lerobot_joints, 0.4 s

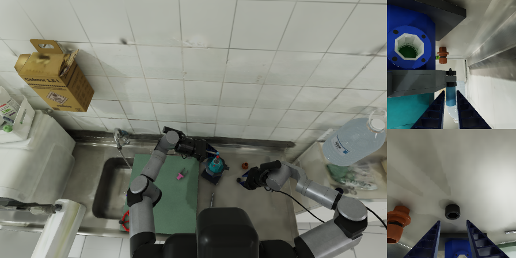R joints -75 -89 82 -117 -96 42 72, 360 -205 39, 17 31 -94, -88 48 0, 40. L joints -75 29 -47 -40 125 72 -5, 483 -69 116, -8 -86 -51, 100 -9 0, 19. Camera 58 50 1170, 48 0 -88, -2 -100 -1
{"right_j1.pos": -75.2, "right_j2.pos": -88.6, "right_j3.pos": 81.6, "right_j4.pos": -117.4, "right_j5.pos": -96.4, "right_j6.pos": 42.2, "right_j7.pos": 71.8, "right_grip.pos": 38, "left_j1.pos": -75.1, "left_j2.pos": 29.1, "left_j3.pos": -46.6, "left_j4.pos": -40.0, "left_j5.pos": 125.0, "left_j6.pos": 72.0, "left_j7.pos": -4.8, "left_grip.pos": 18}

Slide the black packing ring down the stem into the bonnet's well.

{"right_j1.pos": -74.7, "right_j2.pos": -87.5, "right_j3.pos": 82.1, "right_j4.pos": -116.9, "right_j5.pos": -95.1, "right_j6.pos": 41.4, "right_j7.pos": 72.6, "right_grip.pos": 39, "left_j1.pos": -75.1, "left_j2.pos": 29.1, "left_j3.pos": -46.6, "left_j4.pos": -40.0, "left_j5.pos": 125.0, "left_j6.pos": 72.0, "left_j7.pos": -4.8, "left_grip.pos": 18}
